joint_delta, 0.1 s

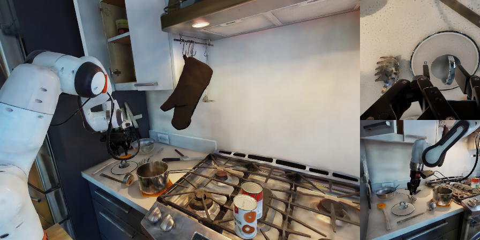R joints -12 28 45 -116 -32 144 17, 539 344 137, 14 11 -98, -59 81 1, 40. Camera -9 -575 573, 75 61 -25, 61 -79 -9

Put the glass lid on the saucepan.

R579553450573474477562501
